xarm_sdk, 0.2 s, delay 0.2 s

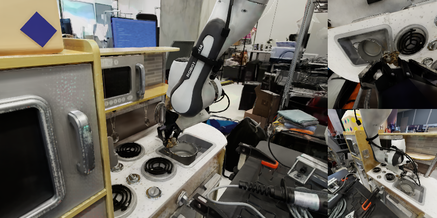R 643 -128 134, 19 -8 -98, 15 99 -5, 49. Camera 221 402 533, 61 -70 -35, -74 -67 4
arm.set_servo_cartesian([643.4, -128.1, 134.4, -176.8, 11.3, 172.1])
arm.set_gripper_position(472)

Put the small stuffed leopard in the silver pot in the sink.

arm.set_servo_cartesian([644.1, -189.5, 129.9, -179.0, 3.7, 164.3])
arm.set_gripper_position(83)
